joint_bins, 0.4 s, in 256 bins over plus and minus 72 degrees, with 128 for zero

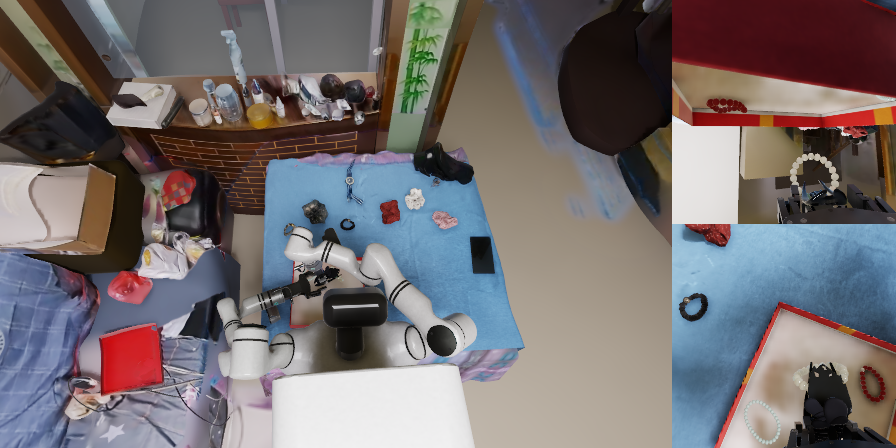R joints 110 126 -102 -33 -128 -102 316, 289 70 147, 4 -15 -99, -95 -33 1, 32. L joints -4 -118 71 50 81 94 -239, 279 84 117, 33 -94 -11, 95 33 1, 56. Camera -157 28 1395, 46 -1 -89, -6 -100 -2

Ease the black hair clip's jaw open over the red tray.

128 128 128 128 128 128 128 0 128 129 133 129 124 125 127 0
